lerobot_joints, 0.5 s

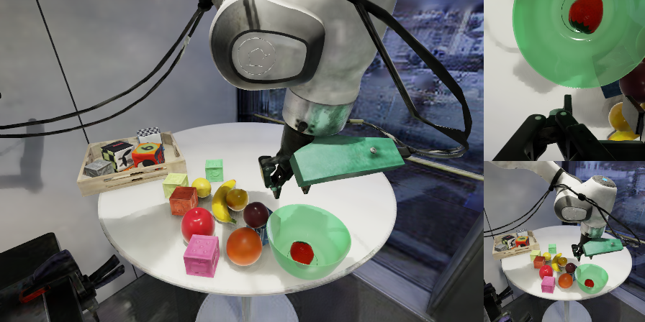R joints -11 18 -17 -115 31 131 -105, 570 -225 135, 17 23 -96, -85 52 -3, 56. Camera 253 -419 400, 60 63 -48, 72 -69 -1
{"j1.pos": -10.6, "j2.pos": 18.2, "j3.pos": -16.9, "j4.pos": -114.6, "j5.pos": 31.2, "j6.pos": 131.1, "j7.pos": -105.0, "grip.pos": 63}

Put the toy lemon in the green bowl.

{"j1.pos": -3.9, "j2.pos": 12.9, "j3.pos": -16.2, "j4.pos": -121.2, "j5.pos": 22.9, "j6.pos": 134.0, "j7.pos": -100.2, "grip.pos": 71}
